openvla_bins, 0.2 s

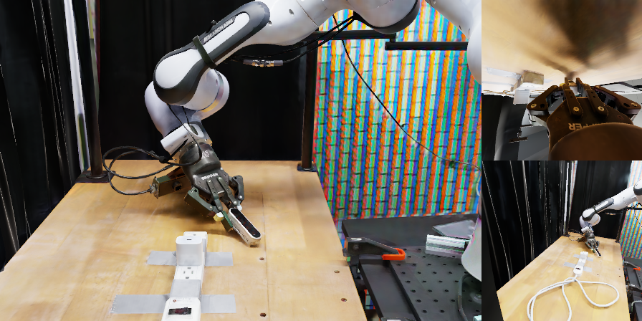R -15 120 983, 48 81 -34, 78 -22 58, 25. Camera 468, 0 -94 -34

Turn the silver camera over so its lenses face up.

128 128 128 128 128 128 0
